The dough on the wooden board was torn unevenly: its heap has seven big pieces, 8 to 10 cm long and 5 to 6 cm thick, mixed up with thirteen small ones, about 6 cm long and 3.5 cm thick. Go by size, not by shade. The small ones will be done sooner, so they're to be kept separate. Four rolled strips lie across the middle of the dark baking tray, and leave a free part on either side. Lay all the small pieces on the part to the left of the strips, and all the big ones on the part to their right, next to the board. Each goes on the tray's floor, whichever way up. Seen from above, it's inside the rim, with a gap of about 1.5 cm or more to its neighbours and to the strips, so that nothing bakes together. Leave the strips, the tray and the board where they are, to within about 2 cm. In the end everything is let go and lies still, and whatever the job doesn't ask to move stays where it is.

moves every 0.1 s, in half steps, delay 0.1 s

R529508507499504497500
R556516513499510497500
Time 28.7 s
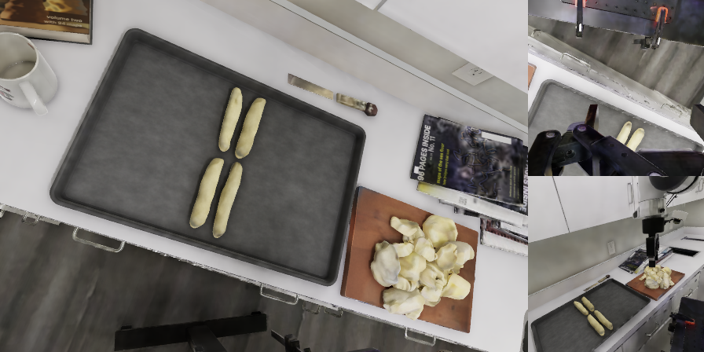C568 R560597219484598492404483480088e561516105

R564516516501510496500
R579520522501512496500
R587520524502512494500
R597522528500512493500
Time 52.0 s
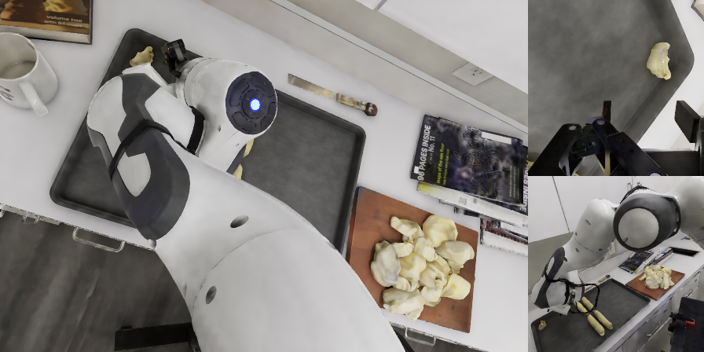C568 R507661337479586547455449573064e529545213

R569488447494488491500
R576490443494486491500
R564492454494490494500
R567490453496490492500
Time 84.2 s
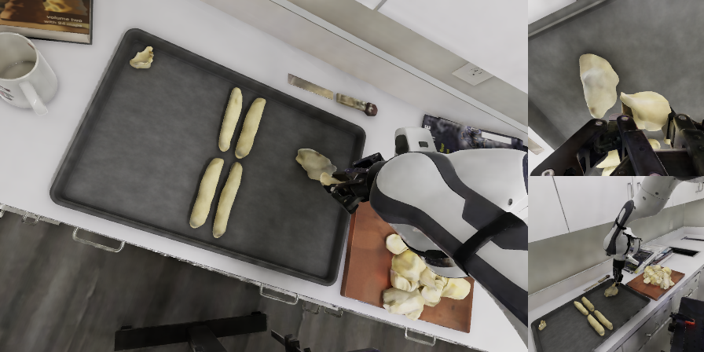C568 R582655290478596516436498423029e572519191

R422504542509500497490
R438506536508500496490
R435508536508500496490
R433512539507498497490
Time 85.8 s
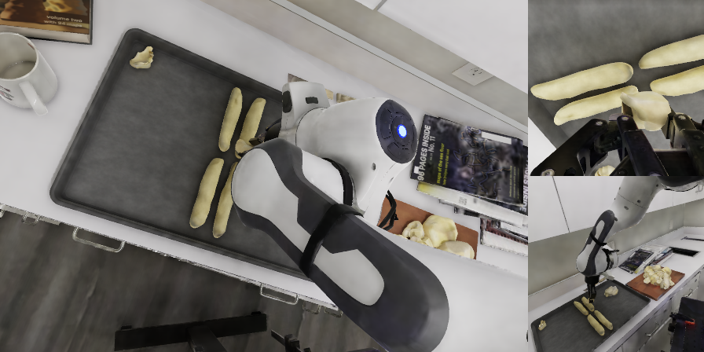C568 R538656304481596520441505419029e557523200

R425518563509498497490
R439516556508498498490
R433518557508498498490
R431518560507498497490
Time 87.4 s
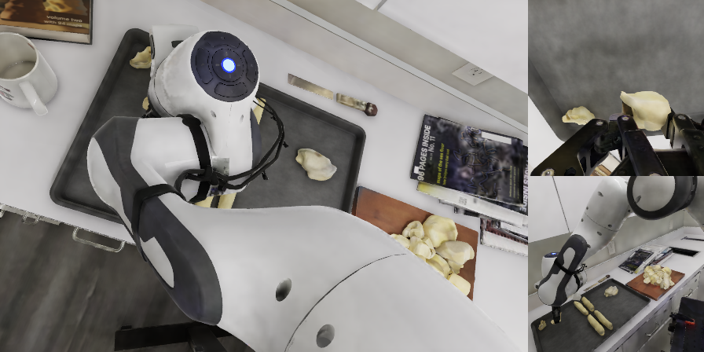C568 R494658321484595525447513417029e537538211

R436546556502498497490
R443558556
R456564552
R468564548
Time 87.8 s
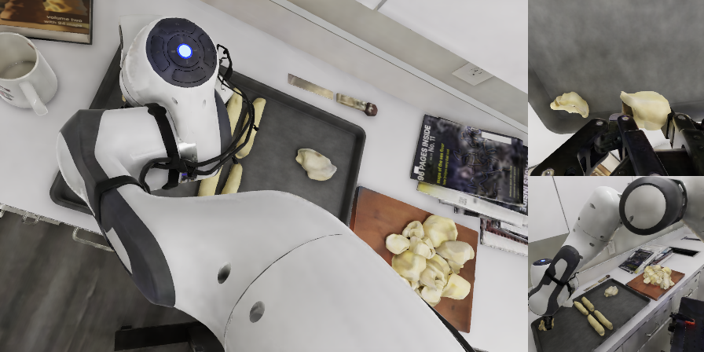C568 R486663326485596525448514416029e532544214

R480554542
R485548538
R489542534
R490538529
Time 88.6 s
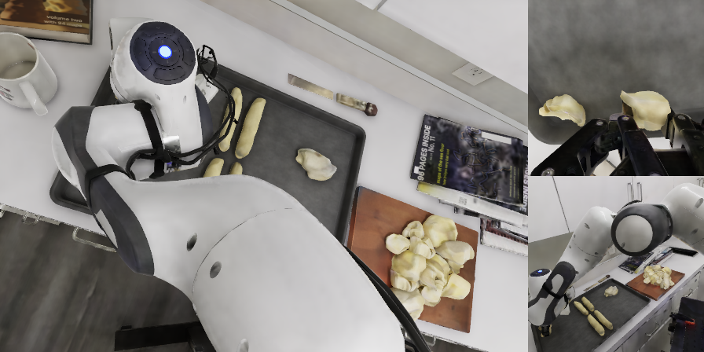C568 R483672330485596525448514416028e530553218

R493532522
R494528520
R495524518
R496520517
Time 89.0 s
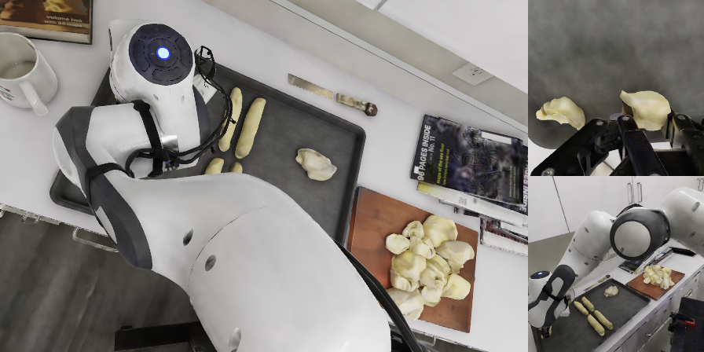C568 R483674331485596525448514416028e529556219

R496518517
R497516515501500498517
R498516513501500498517
R498512511501500498517
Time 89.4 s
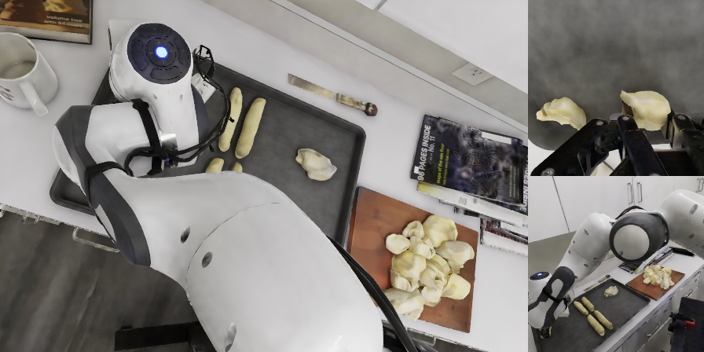C568 R482675332485595526448515416035e529557219

R498506506500500500510
hold
hold
hold
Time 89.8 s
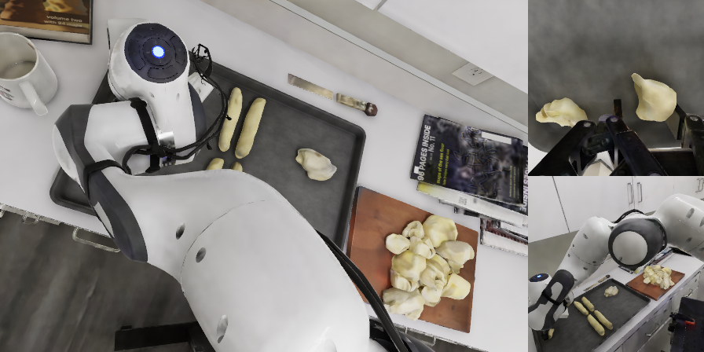C568 R482676333486595526448515416045e528559220

R502498497
R502498497
R502498497
R502498497
R502498497
R502498497
R502498497
R502498497
R501498496
R501498496
R501498496
R501498496
R501498496
R499498494
R499498494
R499498494
R499498497
hold
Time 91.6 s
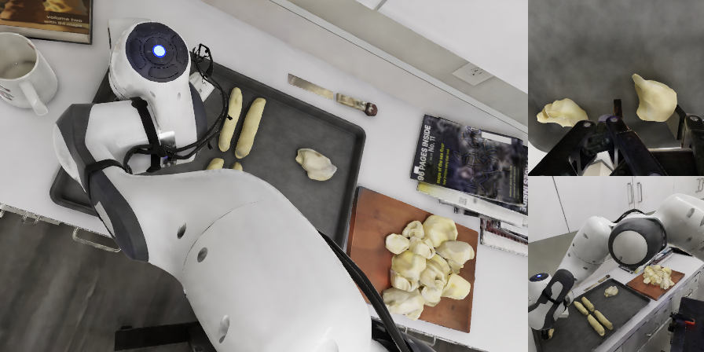C568 R482676333486596526448515416045e529559220

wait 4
R502488497
R503474492
R511446483
R518424476
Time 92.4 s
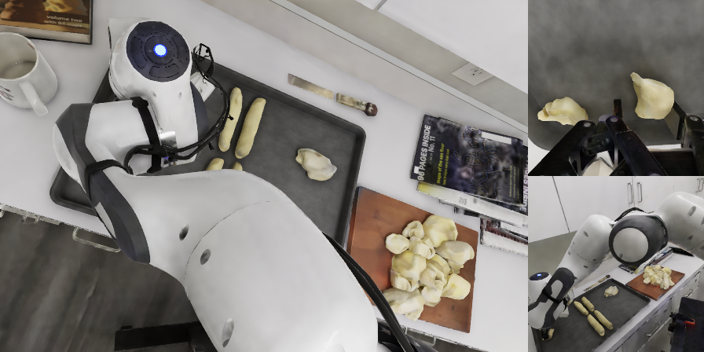C568 R482673332485595526448515416045e529556219

R540422464499498497500
R560430453
R575444444496498495500
R586462442496496492516
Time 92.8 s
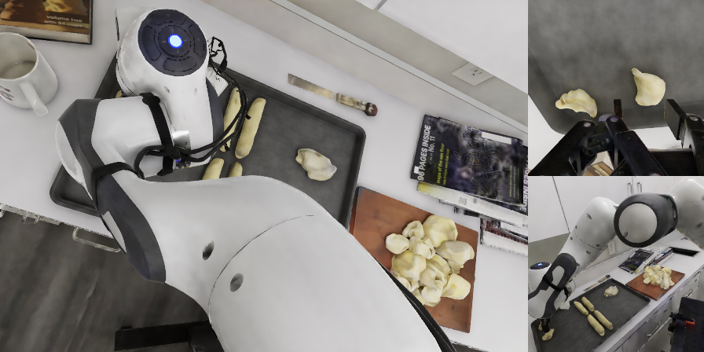C568 R489663328486596526447515417045e533546215

R591474443496496492516
R591482446496496492513
R568488459499496494500
R568488463499496494500
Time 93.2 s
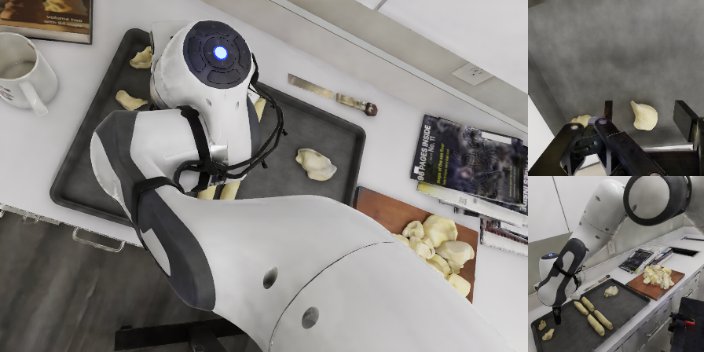C568 R502660321489597522448514416061e538537211

R571488466500496493500
R581488465500496493500
R567488475502496494500
R574488475502496494500
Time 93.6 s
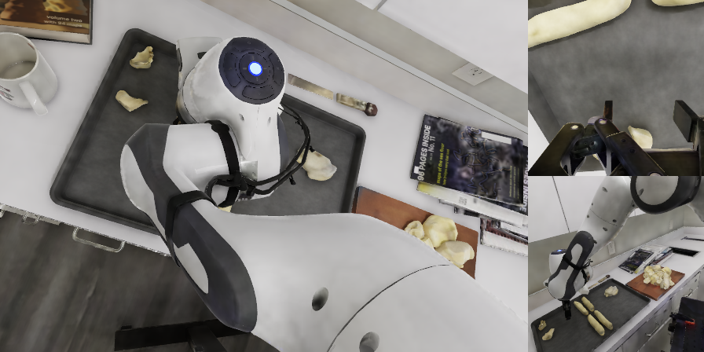C568 R512659315491598519448512415061e542532207

R577486474503496492500
R587488471503496492500
R571488480504496493500
R574486479504496493500
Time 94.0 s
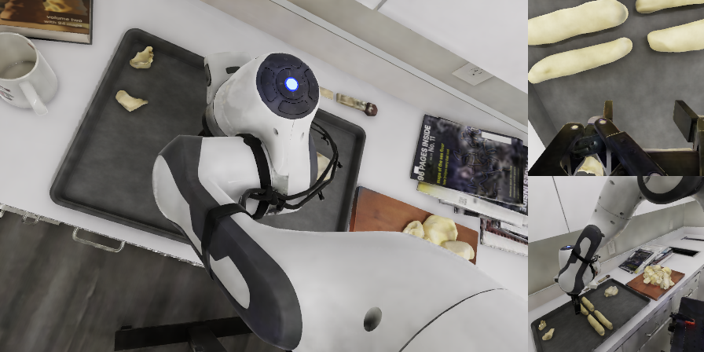C568 R523658309494598517449512415061e545528204

R577486479503496492500
R586486476503496492500
R570486484504496493500
R574486482504496493500
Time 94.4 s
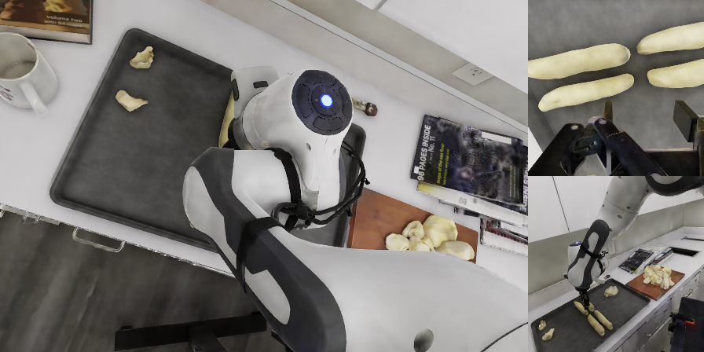C568 R534657304496599516449512414061e549525201

R578486480503496492500
R588486477503496492500
R570486484504496493500
R573484484503496492500
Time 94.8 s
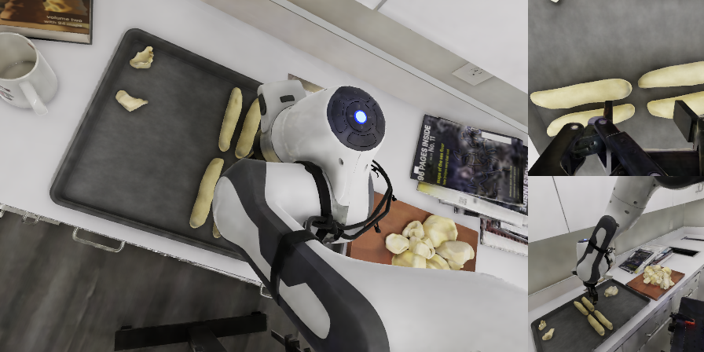C568 R545657299498599514450511414061e552522198

R577484482503496492500
R587484478503496492500
R573486484503496492500
R576484483503496492500
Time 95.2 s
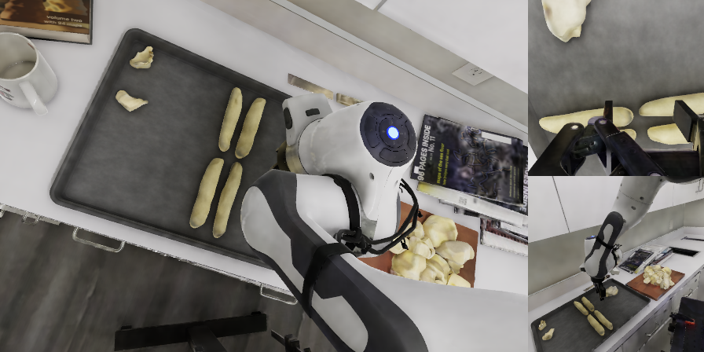C568 R555656294501599513451512414061e554519195

R577484482503496492500
R587484478501496491500
R572484486503496492500
R576484483503496492500
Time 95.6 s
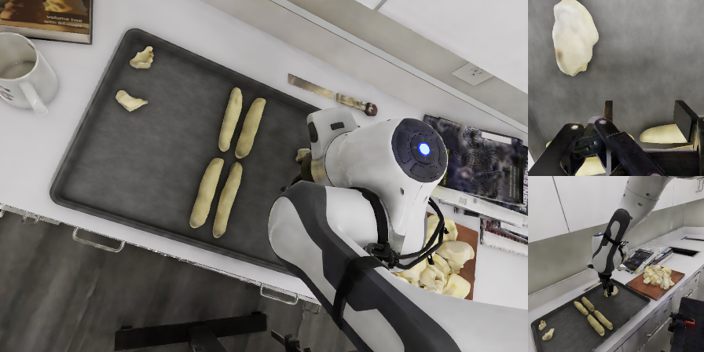C568 R566655289504599511451512413061e557517192

R580484481500494493500
R589482478500494493500
R575484485502496494500
R576484483500496493500
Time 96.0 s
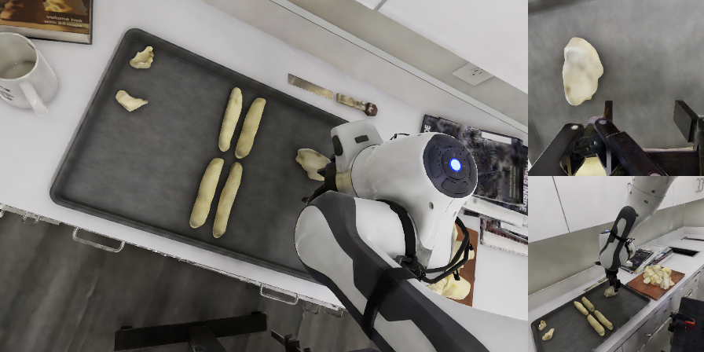C568 R577654285506599510452512413061e559516189

R578482480500496493500
R588482477498496492500
R574484482500496493500
R577482482498496492500
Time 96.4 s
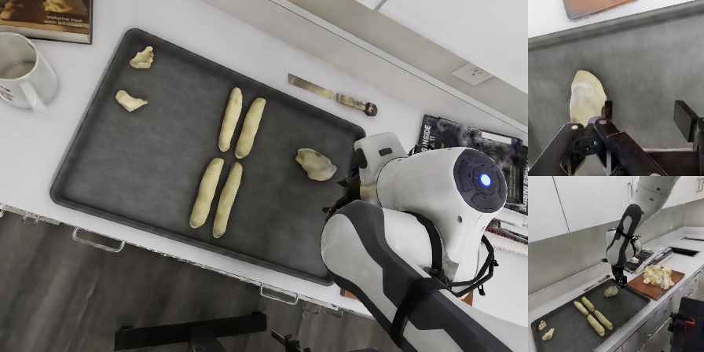C568 R588653280509599509453512413061e562515187

R581482479498496492500
R590482476498496492500
R576482483500496493500
R577482482500496493500
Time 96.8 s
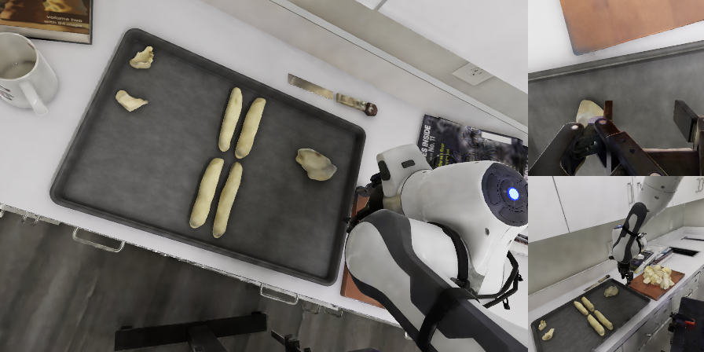C568 R599652275511599507454512412061e564514185

R581482479498496492500
R590482476498496492500
R576482483498496492500
R580482481497496493500
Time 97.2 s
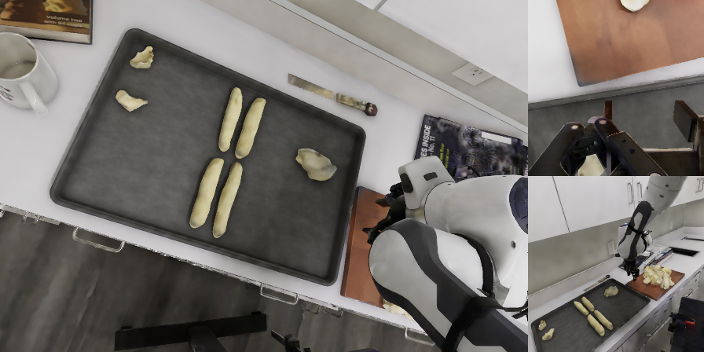C568 R609652270514599506454512412061e566513183

R583482481497496493500
R593482476498496492500
R579482486498496492500
R582482485498496492500
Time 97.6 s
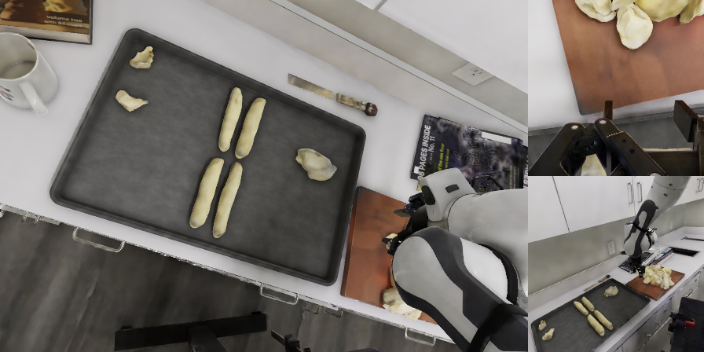C568 R620651265516599504455511412061e568513182

R585480484498496492500
R589480482498496492500
R583480488498496492500
R577480493498496492500
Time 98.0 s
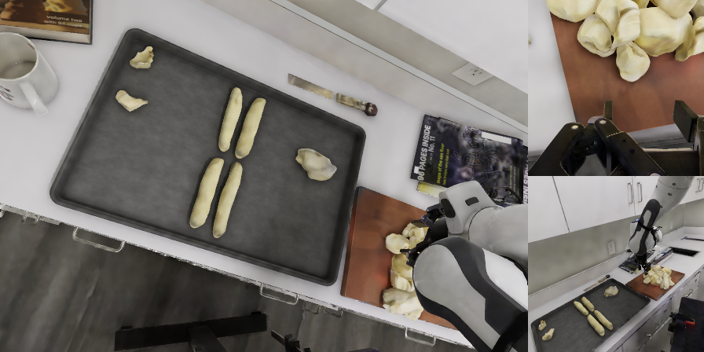C568 R629650259518598502455510411061e570513181

R567482501498496492500
R562482505498496492500
R555484508499496494500
R551486510499496494500
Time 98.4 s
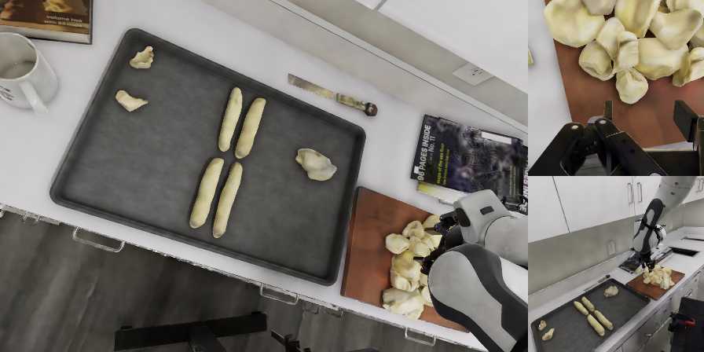C568 R635649257520598502456510411061e572513180

R548486510499496494500
R547488512499496494500
R547488512499496494500
R547488512499496494500
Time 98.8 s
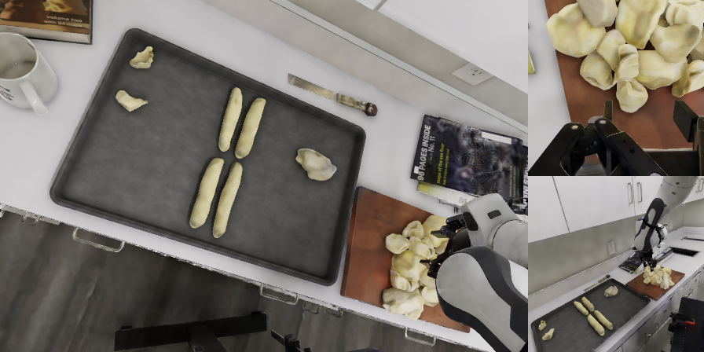C568 R638649255520598501456510411061e572513180

R544490513499496494500
R538490515499498494500
R534492518499498494500
R530492520499498494500
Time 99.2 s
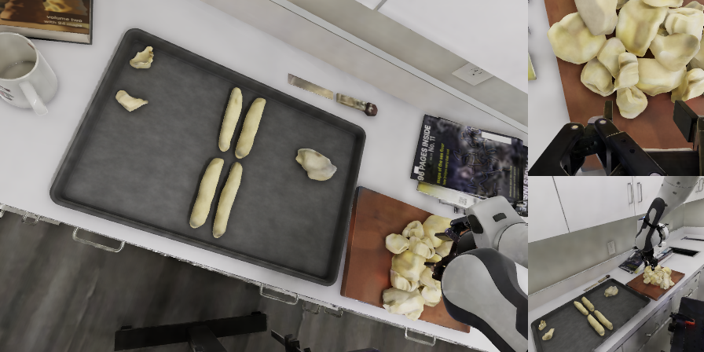C568 R640648254520598501456510411061e573513179

R530492520499498494500
R530492520499498494500
R527494518
R519500515
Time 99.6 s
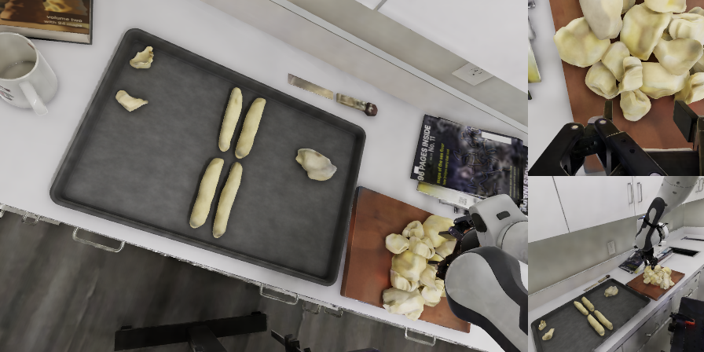C568 R643647256522598501457511410061e573513180

R508504510
R501504506
hold
hold
